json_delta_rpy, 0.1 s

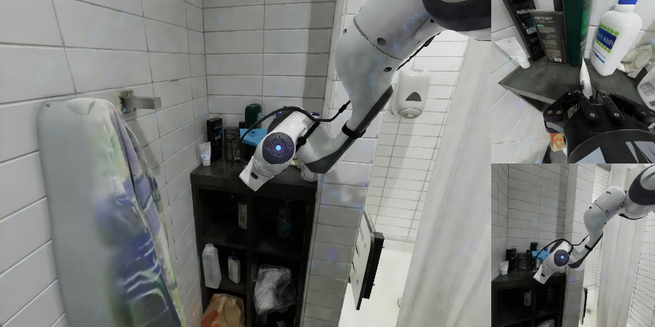R 649 360 312, 85 7 -52, 8 -100 -1, 29. Camera -140 386 663, 92 3 -38, 4 -100 0

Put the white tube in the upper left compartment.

{"arm": {"position": {"x": -5.0, "y": -0.8, "z": 6.4}, "grip": 0.00}}
